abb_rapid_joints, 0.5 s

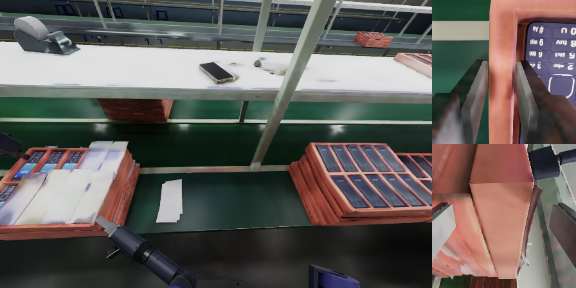R joints 129 -114 -147 -44 -96 15 28, 377 349 182, 52 85 0, 1 0 100, 66. L joints 45 44 -82 -59 -42 92 2, 634 754 208, 25 -1 -97, -2 -100 0, 18. Camera 203 37 754, 67 -8 -74, -6 -100 5
T_ROB_R: MoveAbsJ [128.6,-114.3,-146.8,-44.2,-95.6,14.6,27.6], vmax, fine, tool0;
T_ROB_R: g_MoveTo 66.3;
T_ROB_L: MoveAbsJ [45.4,43.9,-82.3,-59.3,-41.8,92.1,2.3], vmax, fine, tool0;
T_ROB_L: g_MoveTo 18.2;

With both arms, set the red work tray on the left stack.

T_ROB_R: MoveAbsJ [128.6,-114.2,-146.8,-44.6,-95.4,14.6,27.4], vmax, fine, tool0;
T_ROB_R: g_MoveTo 66.4;
T_ROB_L: MoveAbsJ [45.3,43.8,-82.4,-59.0,-41.8,92.0,2.8], vmax, fine, tool0;
T_ROB_L: g_MoveTo 31.5;
